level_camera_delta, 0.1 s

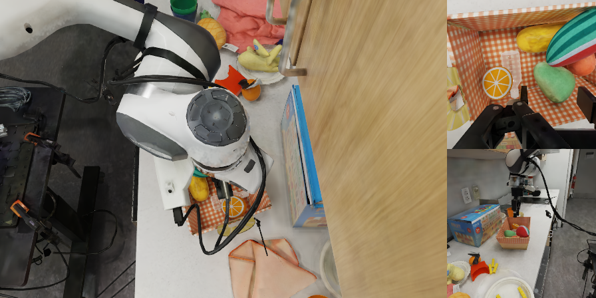R -13 695 314, -2 97 24, -22 -24 95, 57. Camera 848, 0 89 46, 100 0 0

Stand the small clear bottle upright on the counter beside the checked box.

R499507498498503502499
